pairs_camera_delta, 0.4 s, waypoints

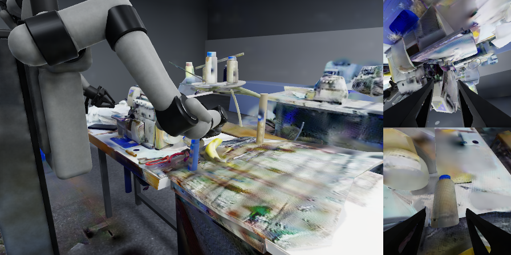R 32 33 1051, -41 34 84, 84 -22 50, 66. L -386 -114 1183, 74 45 50, -22 -54 81, 39. Camera 388, 0 -96 -28

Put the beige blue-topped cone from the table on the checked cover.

R: position x=-16 y=+41 z=+36 rotation rx=-7.7 ry=+2.8 rz=-9.5 grip=-1 | L: position x=+0 y=+0 z=+0 grip=+1
